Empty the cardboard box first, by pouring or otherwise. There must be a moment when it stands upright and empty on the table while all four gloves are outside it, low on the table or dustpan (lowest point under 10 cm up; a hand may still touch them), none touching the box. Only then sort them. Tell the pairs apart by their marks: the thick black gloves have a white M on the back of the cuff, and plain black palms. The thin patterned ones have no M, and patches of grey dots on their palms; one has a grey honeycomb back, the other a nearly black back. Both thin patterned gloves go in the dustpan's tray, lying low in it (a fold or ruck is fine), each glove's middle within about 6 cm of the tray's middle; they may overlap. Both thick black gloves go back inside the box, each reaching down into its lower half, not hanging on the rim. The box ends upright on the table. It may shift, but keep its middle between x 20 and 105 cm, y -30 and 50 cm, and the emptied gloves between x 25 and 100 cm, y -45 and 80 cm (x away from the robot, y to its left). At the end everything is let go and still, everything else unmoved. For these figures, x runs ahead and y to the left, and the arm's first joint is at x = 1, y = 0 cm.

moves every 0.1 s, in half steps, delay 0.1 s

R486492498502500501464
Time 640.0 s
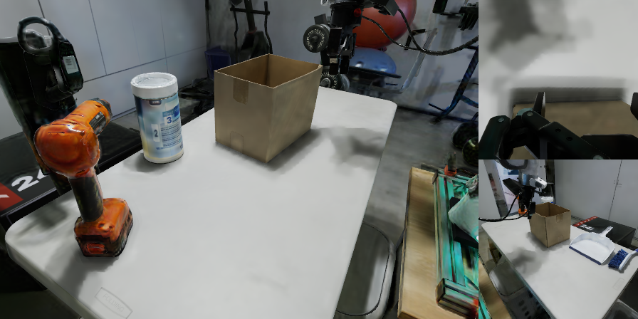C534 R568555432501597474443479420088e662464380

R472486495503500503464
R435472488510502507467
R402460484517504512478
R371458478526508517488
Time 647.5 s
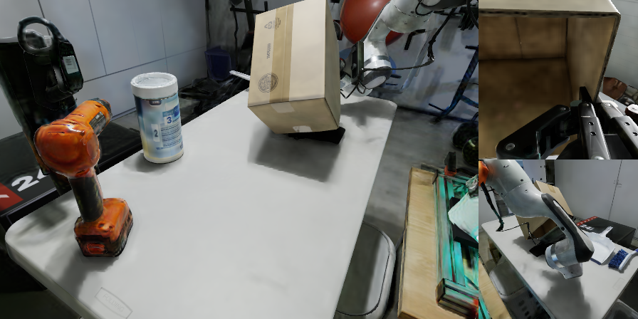C534 R553545480421449464508435575004e625493429

R461432391502498507495
R460434389506498506495
R456426379524494503495
R455416370542488501495
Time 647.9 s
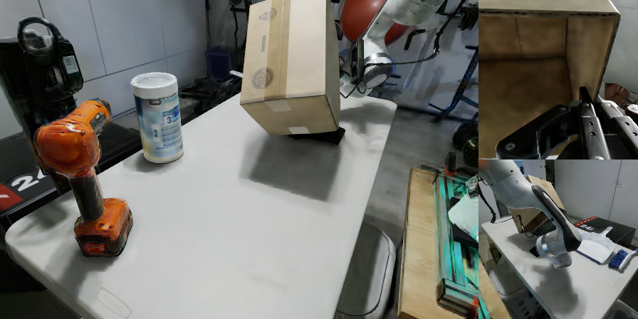C534 R547539466423449462507433574004e627485420

R451410357566482498495
R448404345583476497495
R451414329594476494495
R452424319600476496495
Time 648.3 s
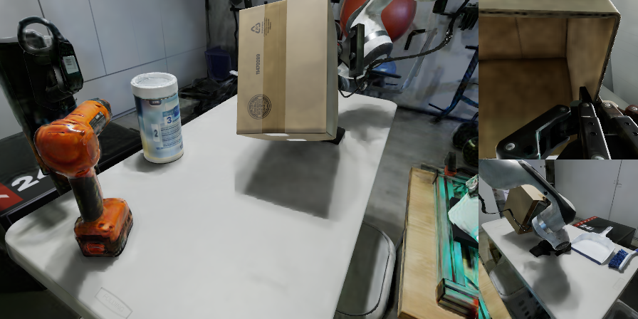C534 R540532448425467443498415552004e633476409

R457432310602478497495
R464434302601480500495
R470432296596482501495
R478430292592484502495
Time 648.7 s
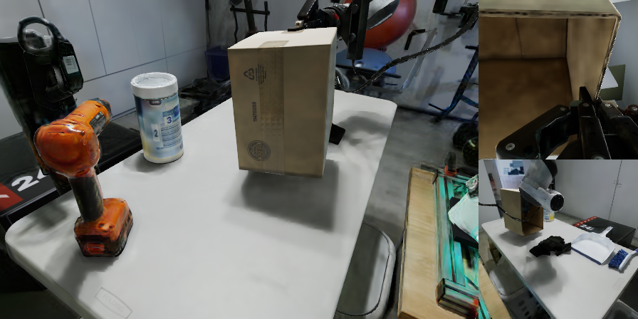C534 R530525418433510426488401497004e652466391

R482436291589486499495
R482446293588488494495
R479470296585490489495
R473488301584490487495
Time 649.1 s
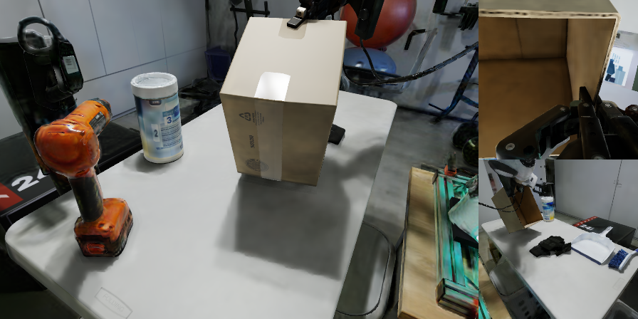C534 R526519387440546435485414452004e669465377

R469518308580492486495
R464542315578492485495
R461568324576492484495
R461586330574492486495
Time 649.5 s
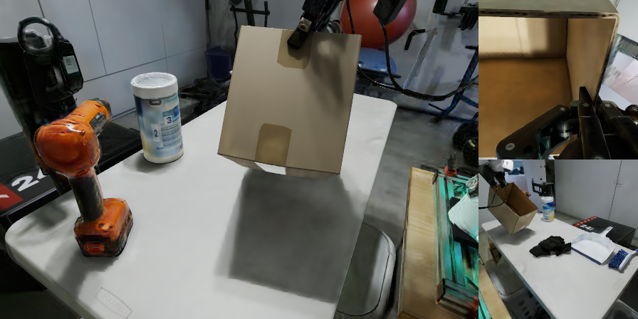C534 R523524362446572456482439423004e674466369

R458604342571494487495
R453614351569494486495
R451614369560494490495
R449606383549494490495
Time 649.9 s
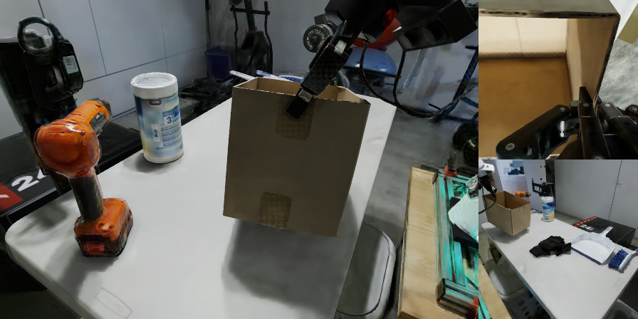C534 R521545336455589493481483403004e665466362

R453586412533494494495
R454566433520496496495
R459538458507498498495
R465518472
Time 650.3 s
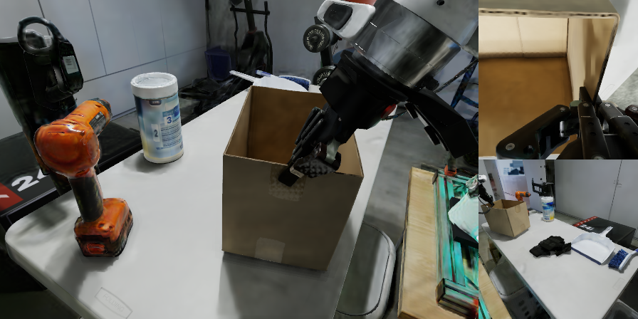C534 R519560326457590509483502402004e652466363

R473502481
R485500483495500496495
R490500484495500494537
R492500485495500494537
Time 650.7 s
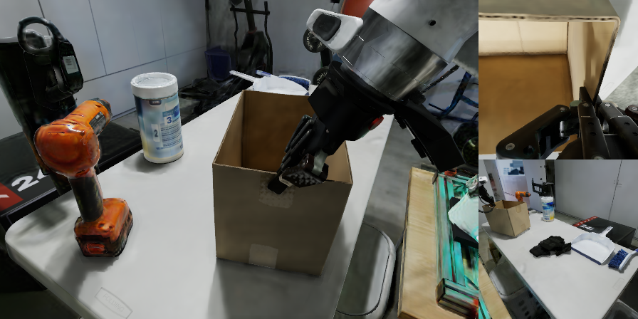C534 R516560326456589509483501402006e646466366

R492500485495500494535
R492496487497500497525
R490490491499500497515
R493490496501502498505
